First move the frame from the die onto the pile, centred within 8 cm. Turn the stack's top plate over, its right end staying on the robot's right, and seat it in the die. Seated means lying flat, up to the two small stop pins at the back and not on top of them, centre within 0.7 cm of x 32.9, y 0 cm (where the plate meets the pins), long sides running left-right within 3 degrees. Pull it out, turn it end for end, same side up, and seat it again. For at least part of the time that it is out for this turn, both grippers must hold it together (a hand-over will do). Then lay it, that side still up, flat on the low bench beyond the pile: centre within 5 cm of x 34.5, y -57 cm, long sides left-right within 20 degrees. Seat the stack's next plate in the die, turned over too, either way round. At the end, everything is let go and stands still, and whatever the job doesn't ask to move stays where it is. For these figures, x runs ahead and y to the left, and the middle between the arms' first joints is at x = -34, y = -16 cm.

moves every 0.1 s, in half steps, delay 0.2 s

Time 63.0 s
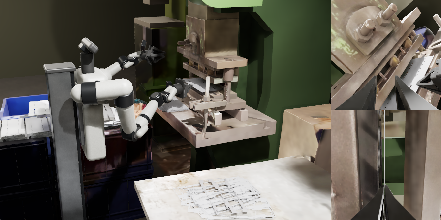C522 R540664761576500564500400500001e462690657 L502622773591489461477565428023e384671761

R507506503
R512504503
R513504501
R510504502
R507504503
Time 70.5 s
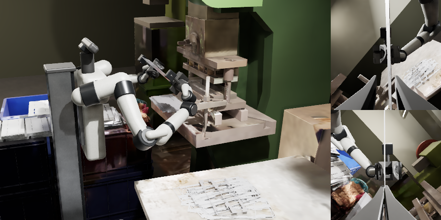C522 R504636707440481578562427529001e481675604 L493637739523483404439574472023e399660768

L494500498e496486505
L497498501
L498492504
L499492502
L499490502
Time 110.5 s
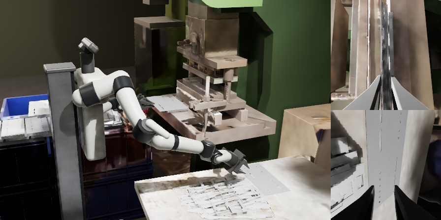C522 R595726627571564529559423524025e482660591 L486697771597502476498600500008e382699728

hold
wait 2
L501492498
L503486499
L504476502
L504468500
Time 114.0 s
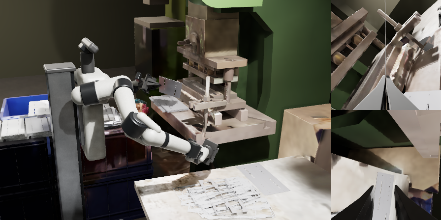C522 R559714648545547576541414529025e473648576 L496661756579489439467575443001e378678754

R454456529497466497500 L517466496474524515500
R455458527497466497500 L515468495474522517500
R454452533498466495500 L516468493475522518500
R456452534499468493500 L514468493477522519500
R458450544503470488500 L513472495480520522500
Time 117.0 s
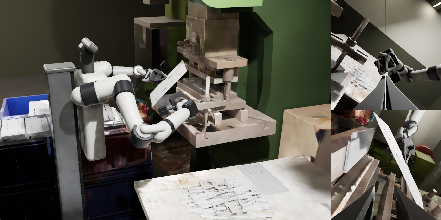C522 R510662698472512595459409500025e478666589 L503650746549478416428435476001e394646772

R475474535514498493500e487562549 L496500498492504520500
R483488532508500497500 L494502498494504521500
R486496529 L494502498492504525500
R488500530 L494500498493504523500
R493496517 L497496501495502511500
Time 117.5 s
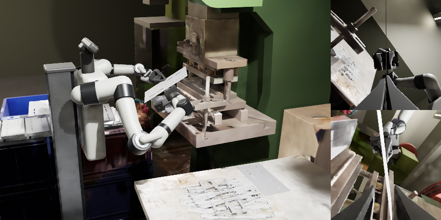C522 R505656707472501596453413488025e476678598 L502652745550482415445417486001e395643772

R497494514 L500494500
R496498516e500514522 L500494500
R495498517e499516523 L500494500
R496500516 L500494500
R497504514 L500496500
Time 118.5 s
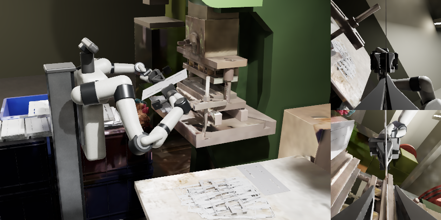C522 R502656714471501596453413487025e476681604 L501652745550483415452413489001e396642772

hold
R491500507497502497494
R485498511497502497494
R483494506
R491498507
R491498511
R493498512
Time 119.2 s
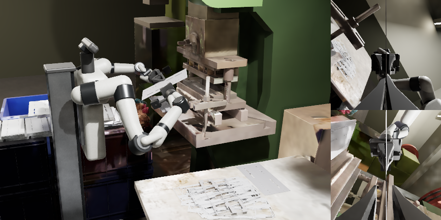C522 R501656716473503596451413489019e476681604 L501652745550483415452413489001e396642772

R495498511501500498495
R497498514501500498495
R497498514
R501498507500500500486
R504500502500500500486
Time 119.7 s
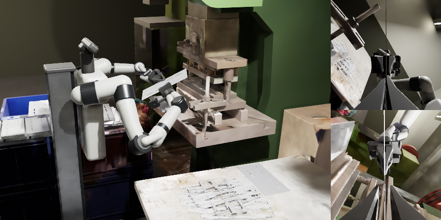C522 R499656719472503596451413488014e476682606 L501652745550483415452413489001e396642772

hold
hold
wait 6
L500500500500500500524
L500500500500500500524
L500500500500500500516
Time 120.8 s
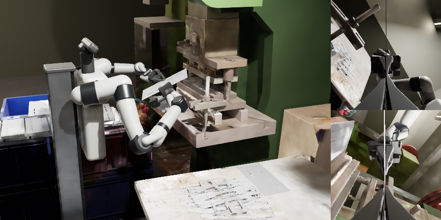C522 R500656720473503596451413489001e476682607 L501652745550483415452413489008e396642772

R496496500
R496498500
R498498499
R496498498
L494502509
L489504517
L480506537
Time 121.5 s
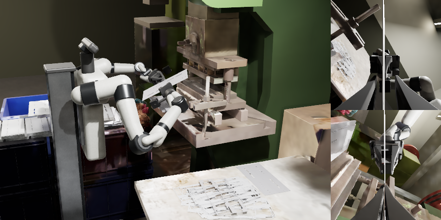C522 R500657720473503596451413489001e477682607 L501652745550483415452413489024e396642772

L476512553503500499500
L500496552505500487500
L528472544508502475500
L530464523504504476500
R502498516499506513500 L533450520504502474500
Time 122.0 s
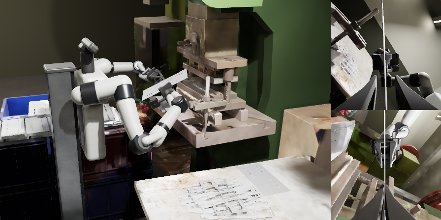C522 R500656720473503596451413489001e476682607 L499652756549482415447416487024e397642772

R506498533499510528500 L538452524507500468500
R504502528499506523500 L529466518505500476500
R510502528496508524500 L521460513505496476500
R517502537495514533500 L522452524508490471500
R516500541494516536500 L511450532513480473500
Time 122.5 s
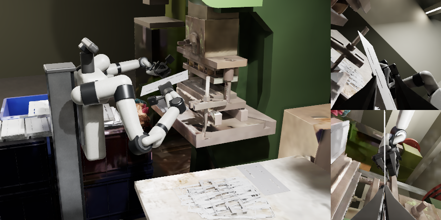C522 R500655724476499597464407490001e476684609 L507641761544475414429431485024e407647771

R519500538494518536500 L495456528515474478500
R522502537493518534500 L487470527518472483500
R519496538495518535500 L489494528517470490500
R531494547496524524500 L488500525516470492500
R538492554498530514500 L485498520519470490500
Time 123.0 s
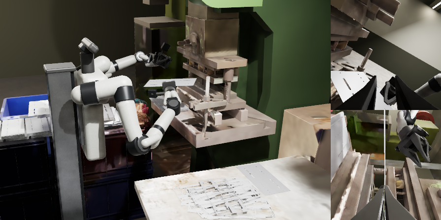C522 R506656734493499600493400499001e474687613 L508628767553474420421452463024e402648771

R526498537498520506500 L493508512512482496500
R528500531499522502500 L491512511512482498500
R542504541497532497500 L485502515515474495500
R544502546499536497500 L489500511510482496500
R546500540499538497500 L498512504502494501500
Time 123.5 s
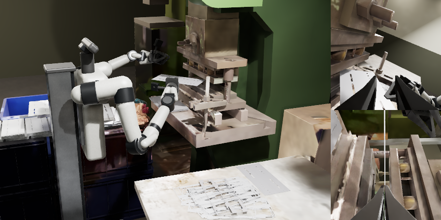C522 R514654744517499599501400499001e471690623 L504625772568480430428464440024e394653770

R545502533500538500500 L503516503
R537504530500536500500 L503510503
R536510528500538500500 L501508503
R537514526500538500500 L501508503
R538514524501534503500 L502506501
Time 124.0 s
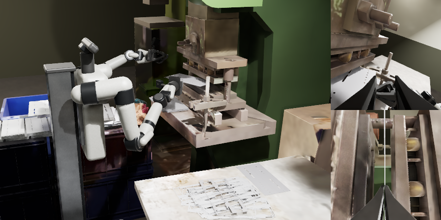C522 R526656752549500587499400500001e468693636 L503624772571481432431467436024e391655769

R535512521502526501500
R527508518502520501500
R513500512502512501500
R509502510501508498500
R511506509501508498500
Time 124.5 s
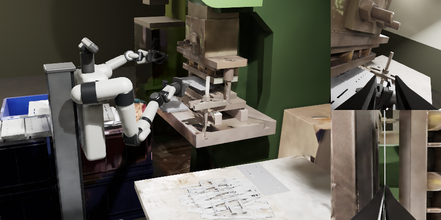C522 R535660757569501572501400500001e465692648 L503625773572481433431467436024e391655769

R511510509500508500500
R510506506500508500500
R510502506501508498500
R510504508500506500500
R510504508500506500500
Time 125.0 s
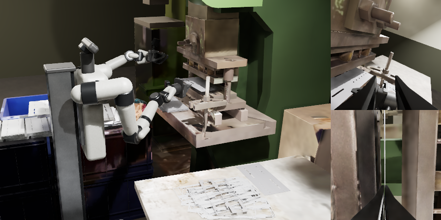C522 R538662758574500567501400499001e464691652 L503625773572481433431467436024e391655769

R507502505
R503498503
R502496501
hold
hold
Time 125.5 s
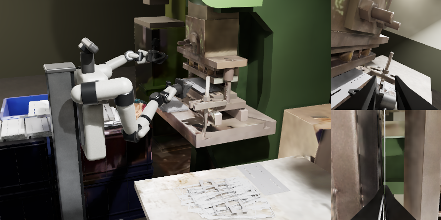C522 R539663759576500565501400499001e464690654 L503625773572481433431467436024e391655769

hold
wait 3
R506502500
R510506502497500501500
R510506502
R511508505
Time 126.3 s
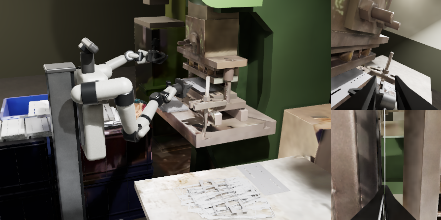C522 R540663760577500564500400499001e464690654 L503625773572481433431467436024e391655769

R510510506
R507504505
R507506505
R509506506
R509504504
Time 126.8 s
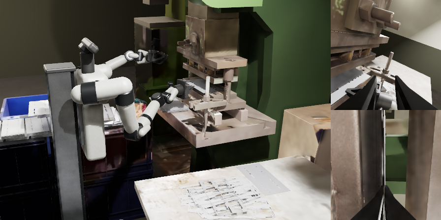C522 R542665760577501564500400501001e465689655 L503625773572481433431467436024e391655769

R507502505
R507504505
R507502505
R505502504
R505502504
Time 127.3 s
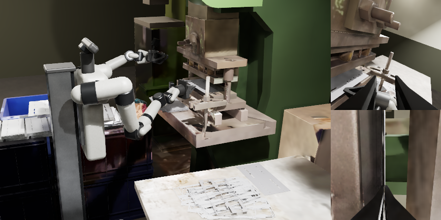C522 R544665761577500564500400500001e465688656 L503625773572481433431467436024e391655769

R507502503
R507502503
R500500500500500500500
hold
hold
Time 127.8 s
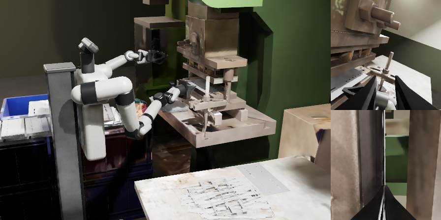C522 R544665761577500564500400500001e466688657 L503625773572481433431467436024e391655769

hold
R499502502500500500530
R497502501500500500530
R498502499500500500521
R501506498
R501508498
R499506497
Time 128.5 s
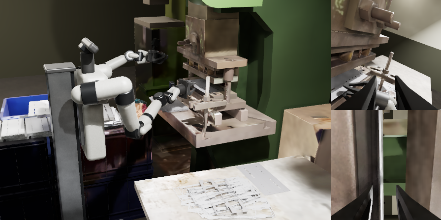C522 R544664762577499564499400500029e466688657 L503625773572481433431467436024e391655769

R498504499
R495506496
R489506491
R479506483500496500500
R472506480500492500500
R461508473499480502500
R454508475498470504500
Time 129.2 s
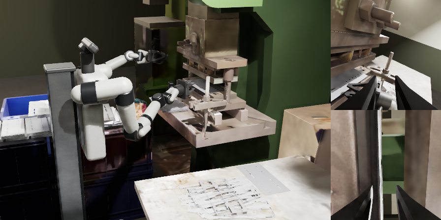C522 R542664759576498564498400498029e465690654 L503625773572481433431467436024e391655769

R465508475497476503500
R479506478495484502500
R482498482497486503500
R483494484499488502500
R487496488499490502500
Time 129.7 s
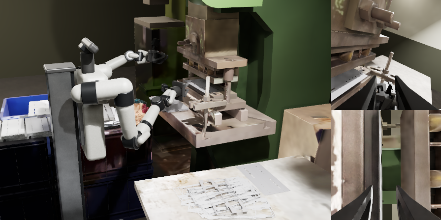C522 R533663753562498578499400499029e464694641 L503625773572481433431467436024e391655769

R489500491498490504500
R490498492499492502500
R489498491497492501500
R489500491497492501500
R493498491499494502500
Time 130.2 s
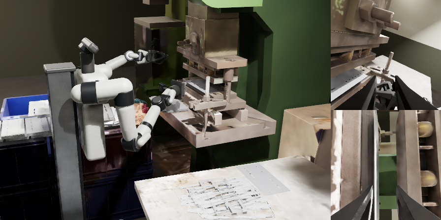C522 R530661751557498582499400498029e465694637 L503625773572481433431467436024e391655769

R495500496
R498504499
R498504499
R498504499
R498504499
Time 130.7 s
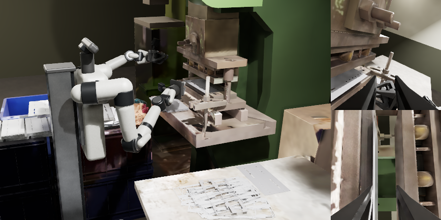C522 R529660750554498584499400498029e465695635 L503625773572481433431467436024e391655769

R500504500
hold
hold
hold
hold
hold
